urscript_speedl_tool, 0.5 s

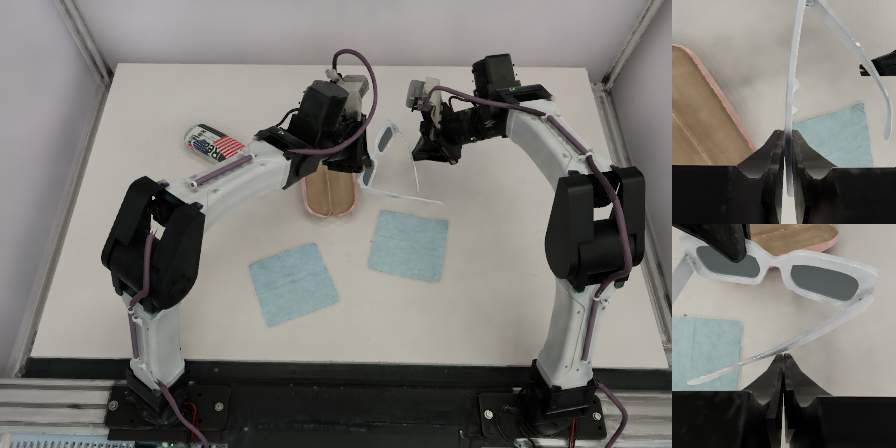R 138 809 605, -80 57 17, 18 -3 98, 0. L 47 808 592, 54 63 55, 84 -36 -40, 4. Camera 938, -1 87 49, 100 1 0

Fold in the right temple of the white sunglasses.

speedl(in_tool([0.032, -0.038, 0.030, 0.00, -0.01, 0.00]), a=5) # right
rq_move(255) # right
speedl(in_tool([0.000, 0.000, 0.000, 0.00, 0.00, 0.00]), a=5) # left
rq_move(255) # left
